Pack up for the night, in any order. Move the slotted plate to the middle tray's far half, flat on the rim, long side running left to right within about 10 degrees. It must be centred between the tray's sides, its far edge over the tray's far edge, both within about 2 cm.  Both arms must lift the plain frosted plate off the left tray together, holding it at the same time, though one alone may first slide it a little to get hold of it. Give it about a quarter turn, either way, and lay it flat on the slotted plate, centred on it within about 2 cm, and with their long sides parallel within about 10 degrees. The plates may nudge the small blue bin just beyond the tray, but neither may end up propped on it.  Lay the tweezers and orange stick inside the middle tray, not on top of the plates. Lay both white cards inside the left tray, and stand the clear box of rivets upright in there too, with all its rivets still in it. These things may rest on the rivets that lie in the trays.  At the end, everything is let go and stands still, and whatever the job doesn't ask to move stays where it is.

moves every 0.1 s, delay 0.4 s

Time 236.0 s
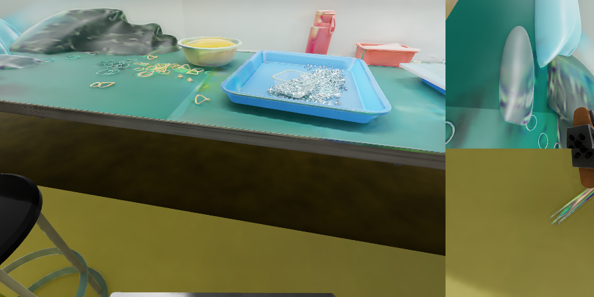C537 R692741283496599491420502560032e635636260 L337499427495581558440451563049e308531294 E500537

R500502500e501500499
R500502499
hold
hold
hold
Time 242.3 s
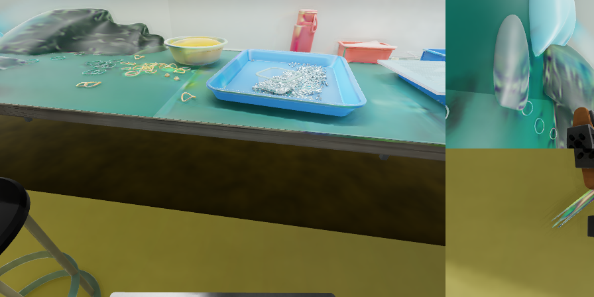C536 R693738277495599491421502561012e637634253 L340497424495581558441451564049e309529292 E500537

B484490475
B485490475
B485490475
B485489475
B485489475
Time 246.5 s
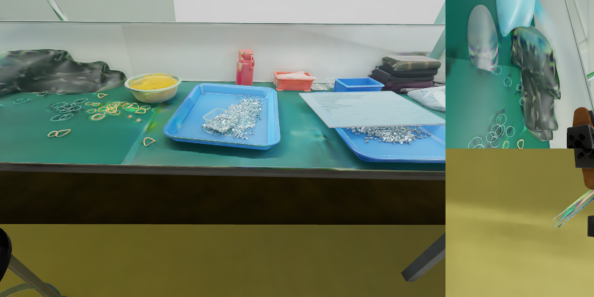C536 R693737282495599491420502560012e637633256 L337496424495581558440451563049e308528291 E500537

R499483500e500482500 L501482500e500483500
R500483500e500482500 L500483500e500483500
R500482500e500482499 L500483500e500483499
R500482500e500482499 L500482500e500482500
R500483500e500482500 L500482500e500482499
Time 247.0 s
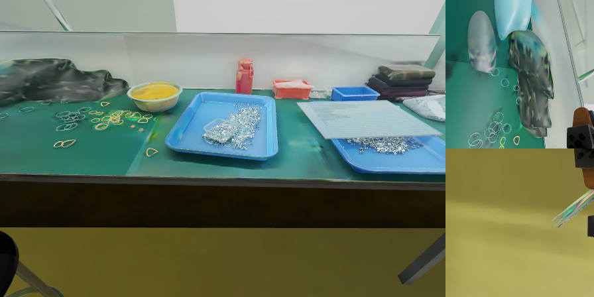C536 R691740282495599491420502560012e635636257 L337499426495581558440451563049e307531294 E500537

R500483500e499482500 L500482500e500483500
R500482500e499482500 L500483500e499483500
R500482500e500482500 L500483500e500483499
R500483500e500482500 L500482500e500483499
R500483500e500482500 L500482500e500483500
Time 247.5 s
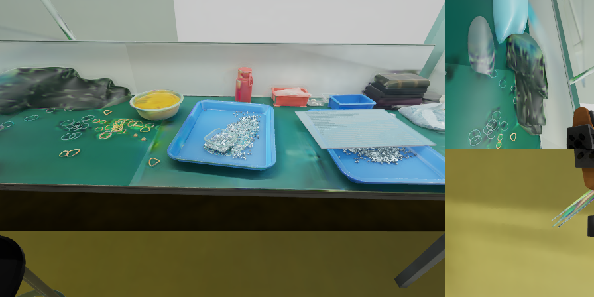C536 R692735281495599491420502560012e636631255 L338494425495581558440451563049e308526293 E500537

R500482500e500482499 L500483500e500482499
R500482500e500482499 L500483500e500482499
R500483499e500482500 L500482500e500483500
R500483500e500482500 L500482500e500483500
R500482501e500482500 L500482500e500483499
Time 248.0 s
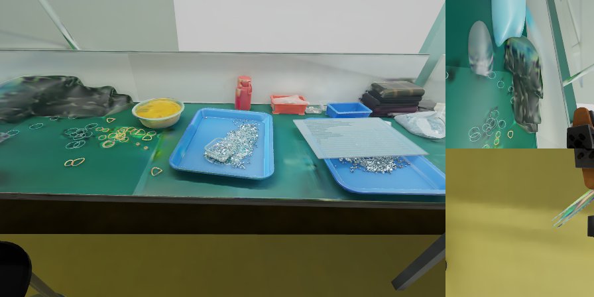C536 R692737284495599491420502559012e636633258 L336496423494581558439451562049e308529291 E500537

R500482500e500482499 L500483500e500483499
R500483500e500482499 L500483500e500483499
R500483500e499482500 L500482500e500483500
R500482500e499482500 L500483500e500483500
R499482500e500482500 L500482500e500482499
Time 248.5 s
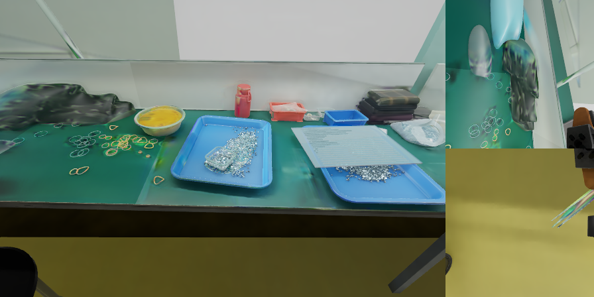C536 R694739285495599491420502560012e639635260 L339498427495581558440451563049e310530295 E500537

R499483500e500482500 L500482500e500482499
R500483500e500482500 L500483500e500483500
R500482500e500482499 L500483500e500483500
R500482500e500482499 L500482500e500483500
R500483499e500482500 L500482500e500483500
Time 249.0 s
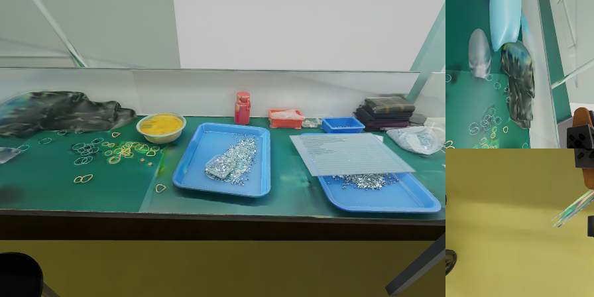C536 R692739283495599491420502560012e636635257 L337498425495581558440451563049e308530293 E500537

R500483500e500482500 L500482500e500482499
R501482500e500482500 L500483500e500482499
R500482500e500482499 L500483500e500483500
R500482500e499482500 L500482500e500483500
R500483500e499482500 L500482500e500483500
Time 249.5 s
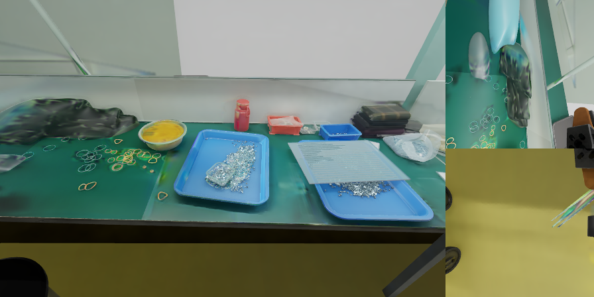C537 R697738280495599491419502559012e641634253 L340497417494581558439451562049e312529284 E500537

R500483500e500482500 L500482500e500482499
R500483500e500482500 L500483500e500483499
R500488500e500488499 L500489500e500489500
R500495500e500495499 L500495500e500496500
Re499498501 Le500499500
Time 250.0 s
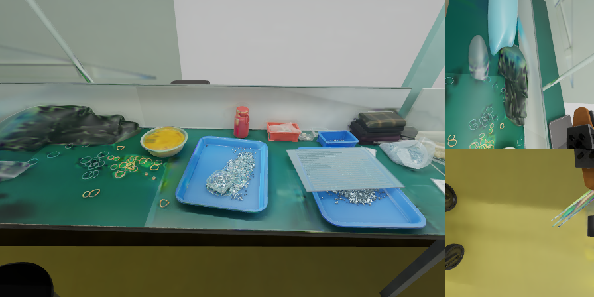C537 R691741281495599491420502560012e635637255 L335500423495581558440451563049e306533291 E500537

Re498499501 Le500499499
Re498499501 Le500499499
Re498499501 Le499500500
hold
hold
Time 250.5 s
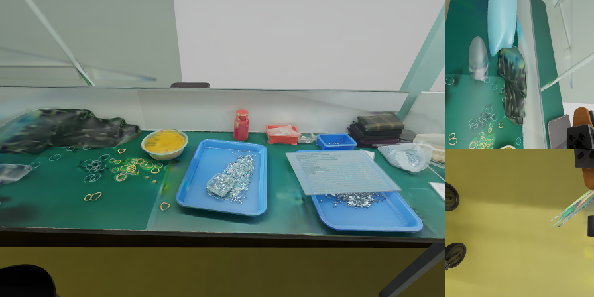C536 R694740282495599491420502560012e638636256 L339499425495581558440451563049e310532292 E500537

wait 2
R500493500e500492500 L500493500e500493500
R500486500e500485500 L500486500e500486500
R500482500e500482499 L500482500e500483500
R500482500e500482499 L500482500e500483500
R500483500e500482500 L500482500e500483500
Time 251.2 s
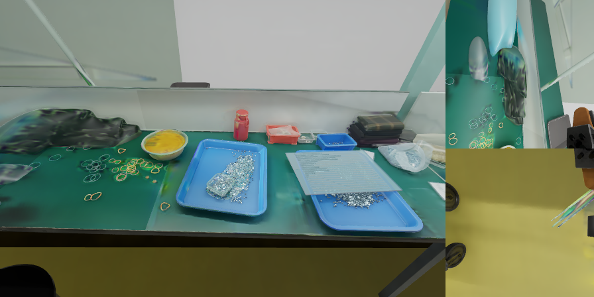C536 R694740282495599491420502560012e638636256 L339499425495581558440451563049e310531292 E500537

R500483500e500482500 L500483500e500483500
R500482500e500482499 L500483500e500483500
R500482500e500482499 L500482500e500482500
R500483499e500482500 L501482500e500482500
R500483500e500482500 L500483500e500483500
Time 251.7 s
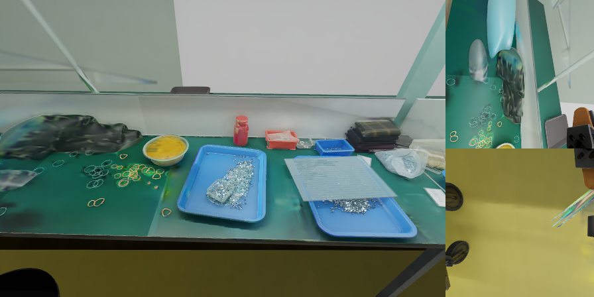C536 R690736280495599491421502561012e635632255 L337495427495581558440451564049e306527295 E500537

R500482500e500482499 L500483500e500483499
R500482500e500482499 L500482500e500482500
R500482500e500482500 L500482500e500482500
R500482500e500482500 L500483500e500483500
R500483500e500482500 L500483500e500483500
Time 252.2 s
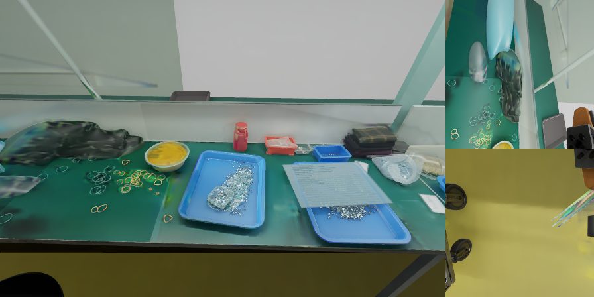C536 R696741279495599491420502560012e641638253 L342500422495581558440451563049e312533290 E500537

R501483500e500482500 L500482500e500482500
R501482500e500482499 L500482500e500482500
R500482500e500482499 L500483500e500483500
R500483500e500482500 L500483500e500483500
R500483500e500482500 L500482500e500482500
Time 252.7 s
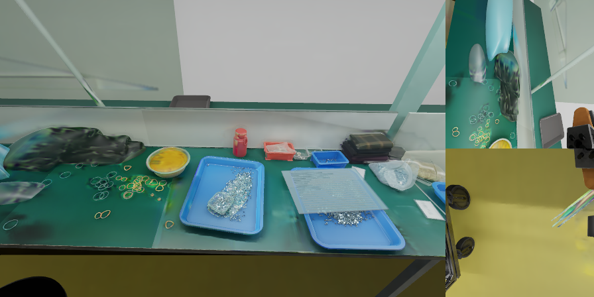C536 R692739282495599491420502560012e637635256 L338498425495581558440451563049e308530293 E500537

R500482500e500482500 L500482500e500482500
R500482500e500482500 L500483500e500483500
R500482500e500482500 L500483500e500483500
R500482500e500482499 L500482500e500482500
R501487500e500487499 L500487500e500487500
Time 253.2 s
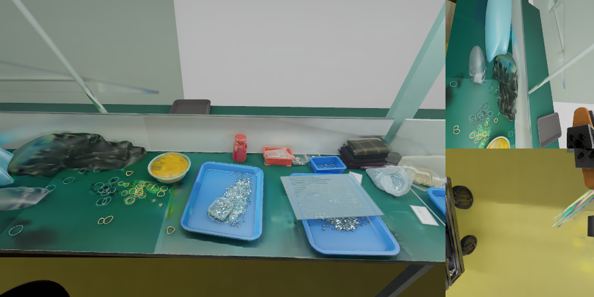C537 R692739283495599491420502560012e637635257 L337498424494581558440451563049e308530292 E500537

R500495500e500494500 L500495500e500495500
Re498498502 Le499499500
Re498498501 Le499499500
Re498498501 Le499499500
Re498498501 Le499499500
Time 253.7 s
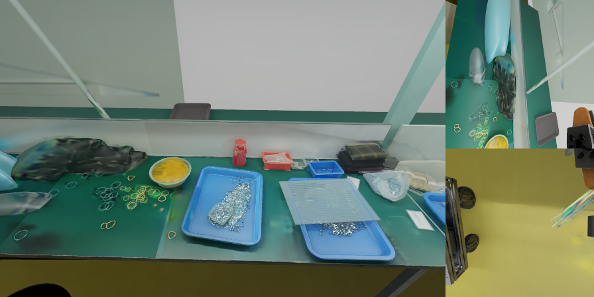C537 R688738281495599491420502560012e633635255 L333497424495581558440451563049e304530291 E500537

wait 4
R499494501500498500500
R498489502500495500500
R495479503500491500500
R492470505500487500500
R491461506500483500500
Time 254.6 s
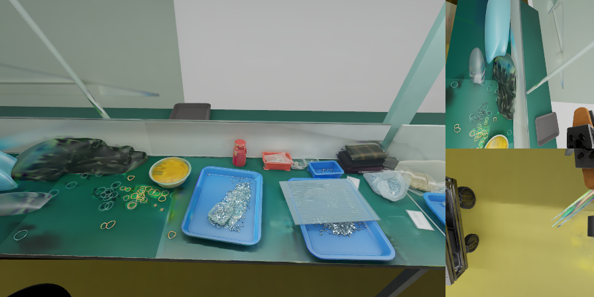C537 R688738282495599491420502559012e634634253 L333497424495581558440451563049e304530291 E500537

R489454507500481500500
R488453507500479500500
R487453509500478500500
R485453511500477500500
R484454513500476501500
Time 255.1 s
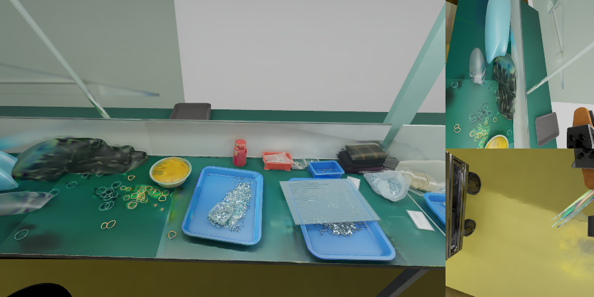C537 R683722285498599490407502538012e647626238 L333497424495581558440451563049e304530291 E500537

R483454514500475501500e543459500
R482454515499474500500e543457507
R480457519499473500500
R478459522500474501500
R473467527499476501500
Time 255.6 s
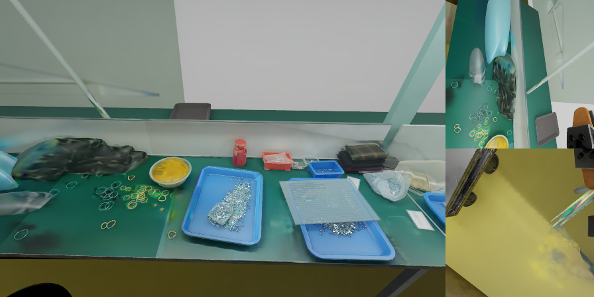C537 R674696292502599490400501493012e668607228 L333497424495581558440451563049e304530291 E500537

R469473532499478501500
R465482536500482501500
R464491538499485501500
R463495539499487502500
R463497540500488501500
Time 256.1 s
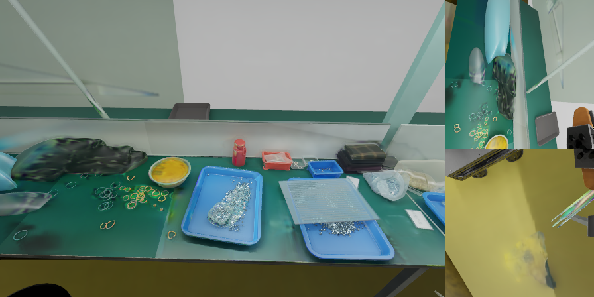C537 R660674305505599490415499447012e687588237 L333497424495581558440451563049e304530291 E500537

R462497540500489501500e496517516
R461496540500489502500e495517516
R462496541500489502500
R463497541499489501500
R466499537500490501500
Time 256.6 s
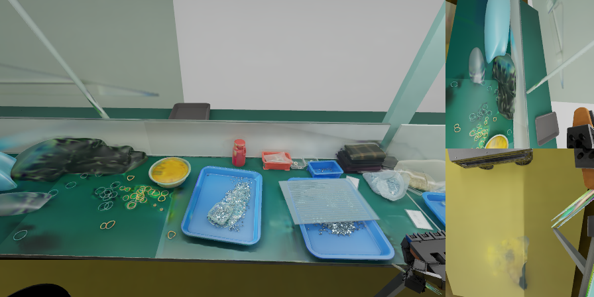C537 R639671326507599490434497425012e690590251 L333497424495581558440451563049e304530291 E500537

R469500535500491502500
R474503529499493501500
R478505525500495500500e488517513
R485505518500497501500e490513507
R491502511501499501500
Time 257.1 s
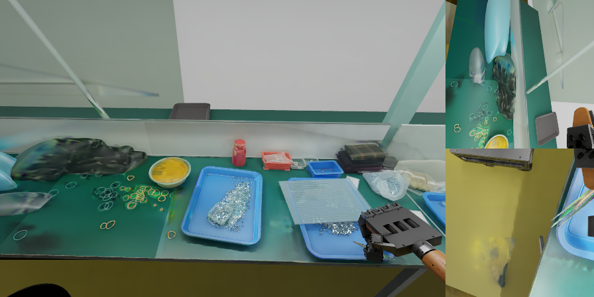C537 R619671347506599489451494413012e686599263 L333497424495581558440451563049e304530291 E500537

R496501505
hold
hold
hold
R500506500
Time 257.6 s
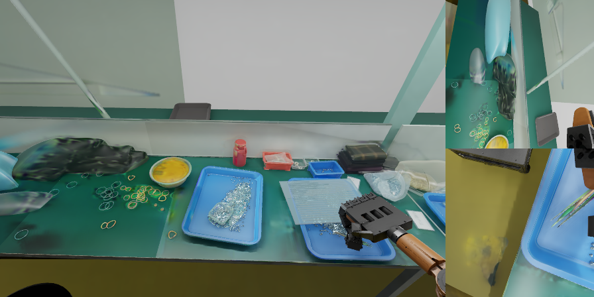C537 R611673357506599489457493410012e682606269 L333497424495581558440451563049e304530291 E500537

R500512499
R500514499
R500516500
R500513500
R500509500
R500505500
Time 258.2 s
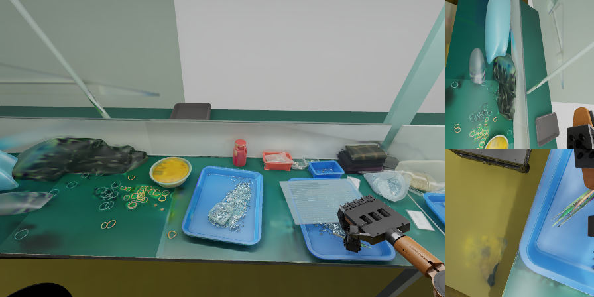C537 R610678357506599490457493410012e681607269 L333497424495581558440451563049e304530291 E500537

hold
hold
hold
R500498500499500500515
R500497500499500500515
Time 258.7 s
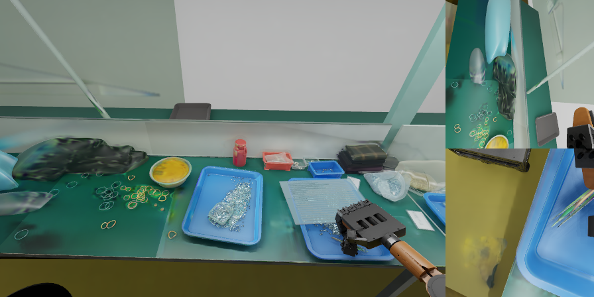C537 R610682357506599490457493410012e680609270 L333497424495581558440451563049e304530291 E500537

R500496500
R500496500
R500485500
R500473500
R515471505500505502509
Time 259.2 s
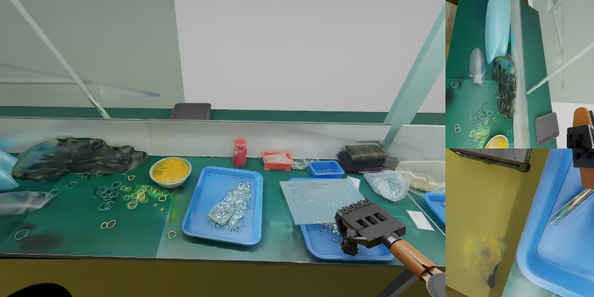C537 R610681357506599489457493410027e680608270 L333497424495581558440451563049e304530291 E500537

R530472511499510504509
R546480517497516506517
R559488521497521508515
R563490522497522507518
R564491523497521507514
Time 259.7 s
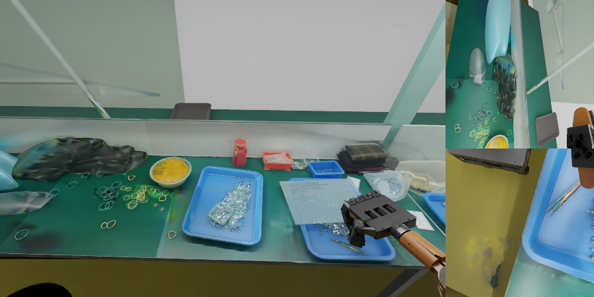C537 R615670358504599488452491412034e683604268 L333497424495581558440451563049e304530291 E500537

R562491523497521507518
R563490523497522507514e504494504
R562489524497522508518
R563490523497522508514
R555497521498519507515
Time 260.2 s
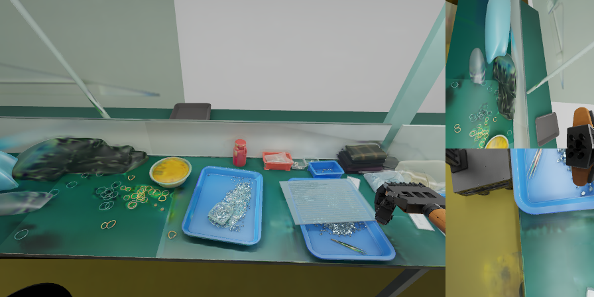C537 R648664370483597484424477439071e689596267 L333497424495581558440451563049e304530291 E500537

R547505519498516505510
R526519511499509503500
R506532503
R501530499
R500523499
